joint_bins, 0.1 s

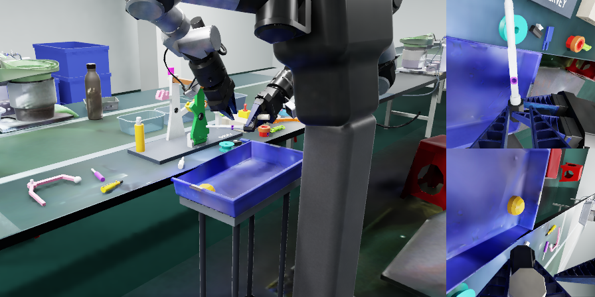R joints -5 -32 26 -121 109 -65 -68, 220 29 107, -5 83 -56, -14 55 82, 24. L joints -83 79 -98 -131 87 27 6, 256 67 148, 6 -57 -82, 29 -78 56, 25. Camera -569 1004 473, 64 -69 -33, -73 -68 1

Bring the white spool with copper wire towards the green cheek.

118 129 140 128 134 127 128 0 128 128 128 128 128 128 128 62
